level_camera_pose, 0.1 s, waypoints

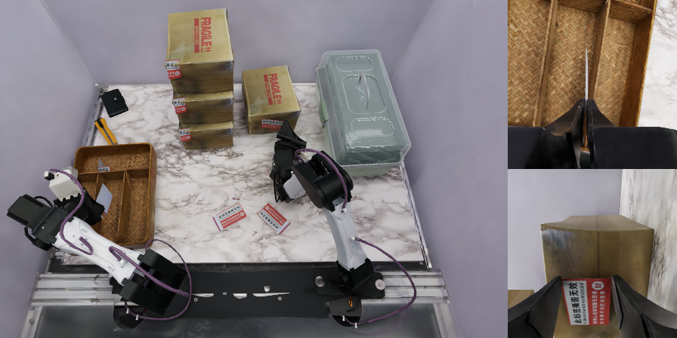R 123 905 623, 39 -1 92, 0 100 1, 52. L -431 829 305, -5 67 74, 95 -21 25, 0. Camera 982, 1 89 46, 100 -1 0
R531726406539499592500600501052 L392707326495567574595479525000

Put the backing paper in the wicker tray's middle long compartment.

R531727406538499592500600500046 L392707326495566575595479524000
